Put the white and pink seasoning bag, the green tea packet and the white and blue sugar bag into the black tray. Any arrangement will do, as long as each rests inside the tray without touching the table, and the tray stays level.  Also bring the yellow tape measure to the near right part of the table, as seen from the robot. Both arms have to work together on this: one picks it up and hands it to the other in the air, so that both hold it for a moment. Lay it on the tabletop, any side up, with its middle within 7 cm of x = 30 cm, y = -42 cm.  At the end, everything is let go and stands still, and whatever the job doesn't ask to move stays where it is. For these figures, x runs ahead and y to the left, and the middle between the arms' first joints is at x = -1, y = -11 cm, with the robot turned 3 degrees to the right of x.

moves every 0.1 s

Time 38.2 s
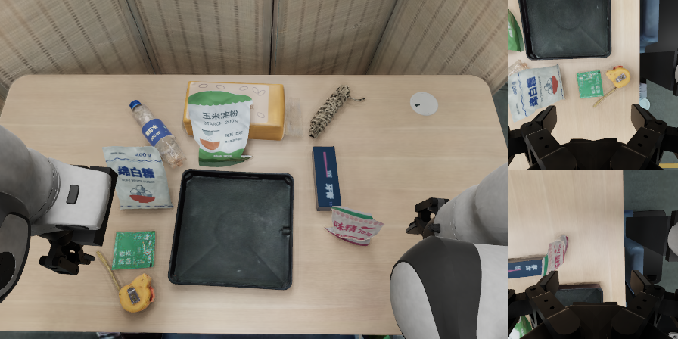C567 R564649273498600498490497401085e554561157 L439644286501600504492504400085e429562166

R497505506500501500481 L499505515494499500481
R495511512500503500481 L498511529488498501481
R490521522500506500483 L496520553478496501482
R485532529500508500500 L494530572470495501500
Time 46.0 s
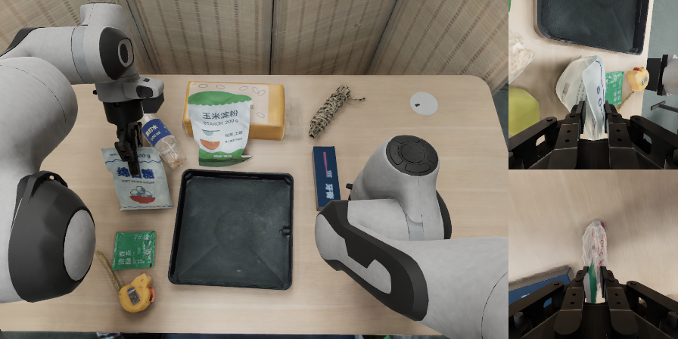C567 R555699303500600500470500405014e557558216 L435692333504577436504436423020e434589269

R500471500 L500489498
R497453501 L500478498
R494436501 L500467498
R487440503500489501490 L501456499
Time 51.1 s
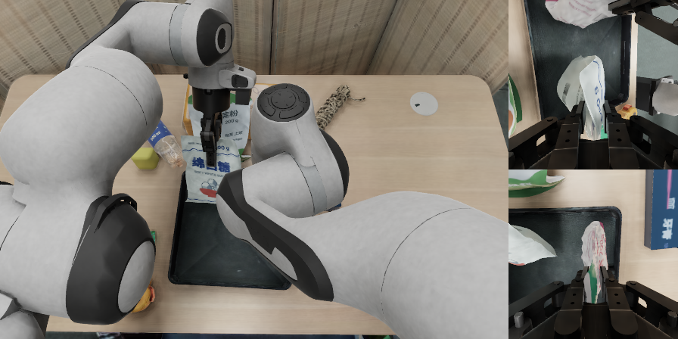C567 R511688316500600499600500492013e549561225 L479683333495577437494436423019e450591268

R498535502 L499531501
R499530504 L499527503
R500521505 L500518504
R501514506 L500511504
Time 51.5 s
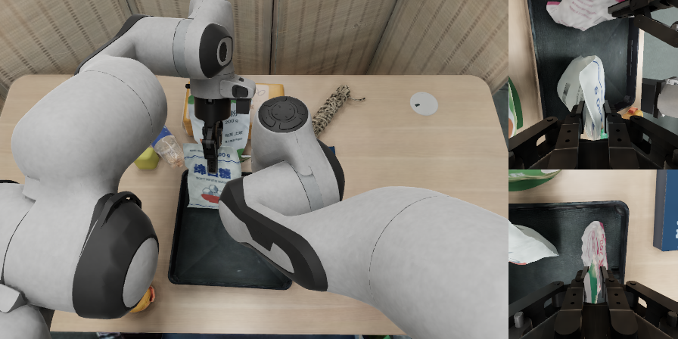C567 R510695315499600497600501492013e548563228 L479689332495577436495436423019e450593269

R502509506503500499490 L500507504
R502507506503500499490 L500505505
R502506506503500498490 L500505505
R502507505 L500505504
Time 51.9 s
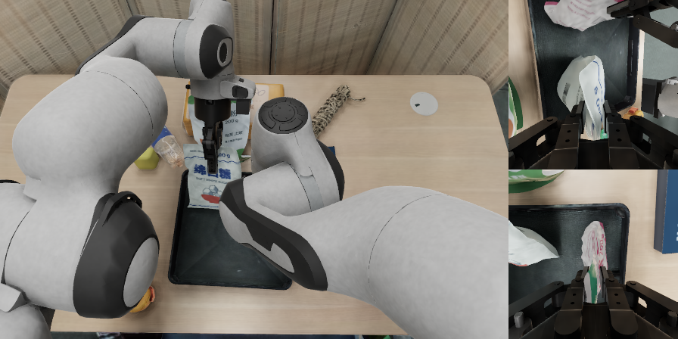C567 R511695316499600499600501493013e548563229 L479690332495577436495436423019e450593269

R502507503 L500505504
R500506502 L500505505
R499504500 L500504505
R498502500 L500502504
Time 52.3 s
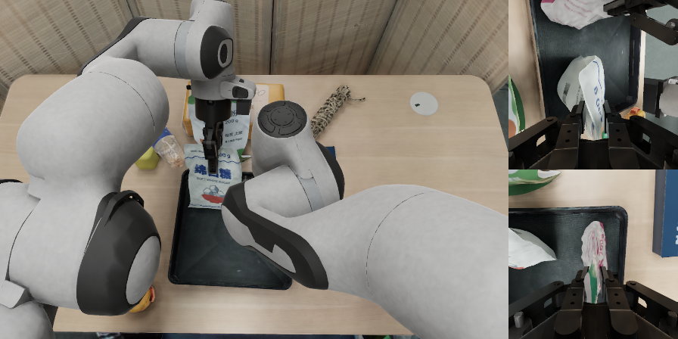C567 R511697317500600500600500492013e548564230 L479691333495577436494436424019e450595270

L499500502
R499498500
R500498500 L498499499
R501498501 L498499499
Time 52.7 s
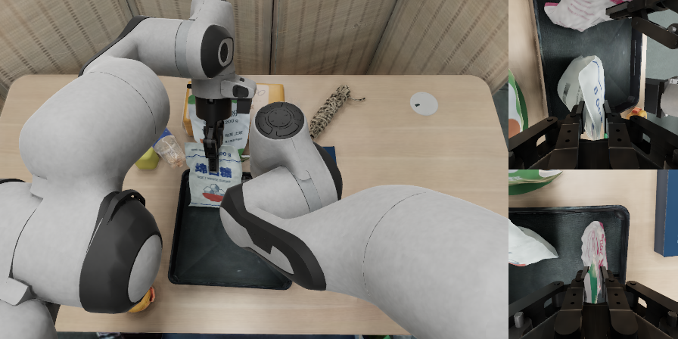C567 R511697316500600500600500492013e548564230 L479691334495577436494436423019e450595271

R501498501 L498499499
R501498501 L498499499
R500498500 L498499499
R500498500
R500498500
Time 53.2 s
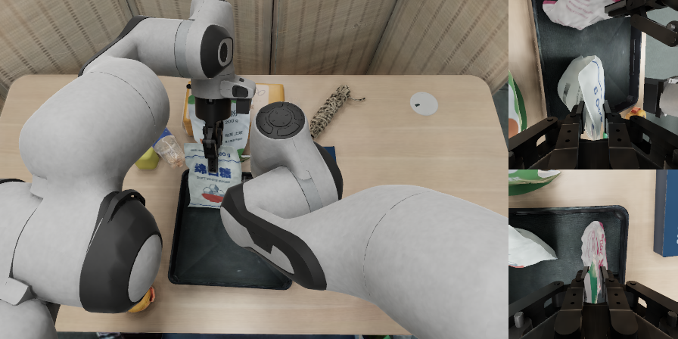C567 R511697316500600500600500492013e548564230 L479691333495577436494436424019e450595271

R500498500
R500498500
R500495500500500500540 L500498501500500500540
R500493500500500500540 L500496503500500500540
R500480500500500500540 L501487510500500500540
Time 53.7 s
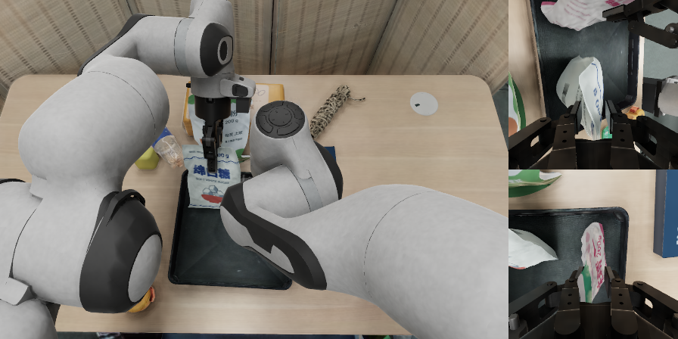C567 R511697317500600500600500492025e548564230 L479690333495576435494435424029e450595271

R500469498499500500540 L502481518501500500540
R501454496498500500540 L494474529501500500540
R500442494498500501538 L487471536501499500531
R499435489498500502526 L461479534501499500519
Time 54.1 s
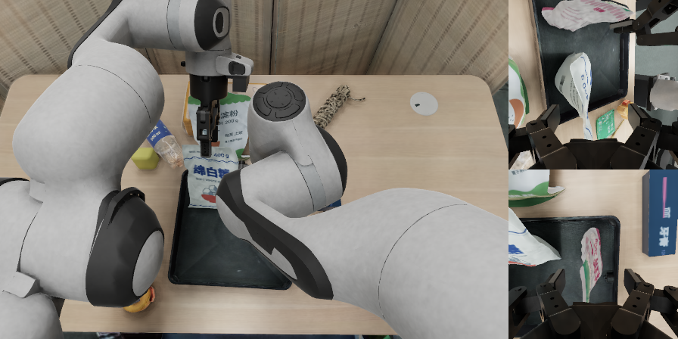C567 R511684319502600502600498491075e549561223 L477678339494576435494435424082e449598272

R498434485497500503515 L438490530501499500507
R498448482498498512500 L423502512502498500500
R497464481499496522500 L418508495503496500500
R499479481502494533500 L438513473506492502500
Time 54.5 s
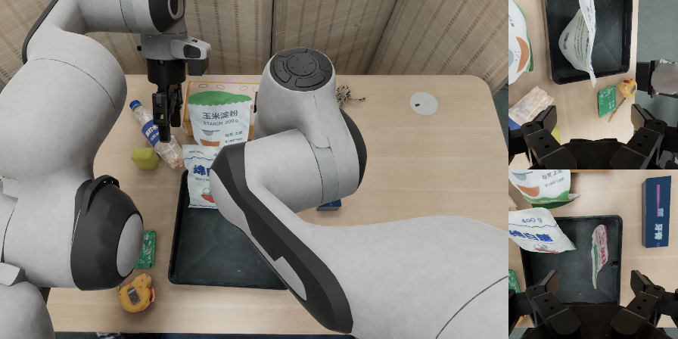C567 R509666317490599503599511492085e550557212 L454676345496577436496436423085e443598273

R504493483501495525500 L461513459508491503500
R507496484504496528500 L477513439511488505500
R502499486503497520500 L489509438510489506500
R499495485505496527500 L491513424512486507500
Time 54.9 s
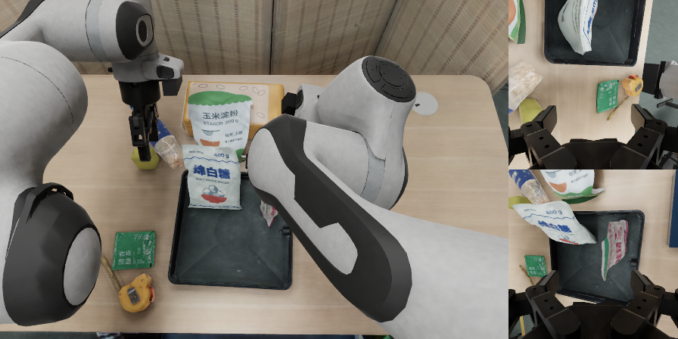C567 R510664315464593503593536496085e552555207 L446680335499582442506442418085e438582263

R499496488504497520500 L493511434510488506500
R499492486505497527500 L491518422513485506500
R498488482505496534500 L489523411515481507500
R498484480507495541500 L487528399518478508500
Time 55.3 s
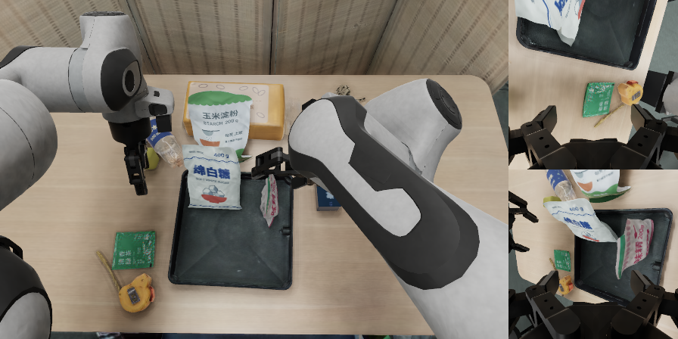C567 R510662313444583505583556500085e554555205 L443683321499586450519451415085e437569249

R501482480508495544500 L486528388519476509500
R501481481509495545500 L486526384520476509500
R499481483509496545500 L486523389520477508500
R498484488509497545500 L487521397520479508500
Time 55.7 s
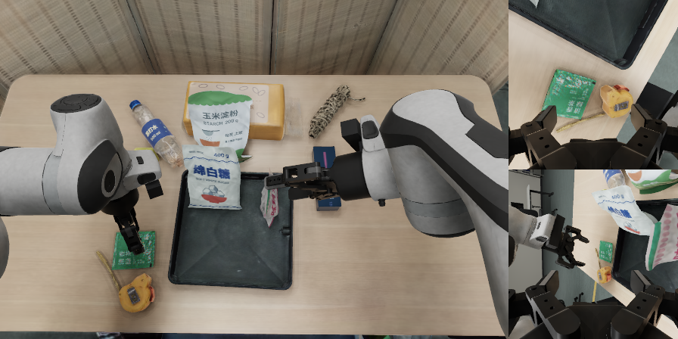C567 R511655305411546503546588508085e558555207 L438693291501594465544468416085e433557222

R498489493509498542500 L489517415517483507500
R498492498508499539500 L491514430515486506500
R499496502507500532500 L493508455511490504500
R499496505507501527500 L495505473508494502500
